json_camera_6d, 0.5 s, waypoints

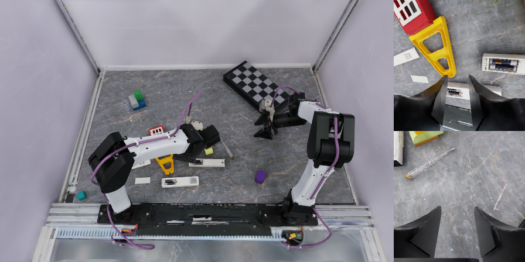R 250 -9 1008, -86 13 50, 16 -86 49, 53. L -62 101 945, -23 6 97, 95 24 21, 33. Camera 953, -3 -49 -87
{"right": {"position": [0.250, -0.009, 1.008], "rotation": [-0.489, -0.500, -0.715, 0.158, -0.857, 0.491], "gripper": 0.053}, "left": {"position": [-0.062, 0.101, 0.945], "rotation": [0.216, -0.970, 0.115, 0.948, 0.237, 0.212], "gripper": 0.033}}

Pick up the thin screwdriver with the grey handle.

{"right": {"position": [0.250, -0.009, 1.008], "rotation": [-0.490, -0.498, -0.715, 0.158, -0.858, 0.490], "gripper": 0.054}, "left": {"position": [0.032, 0.095, 0.940], "rotation": [-0.138, -0.947, -0.290, 0.977, -0.178, 0.117], "gripper": 0.032}}
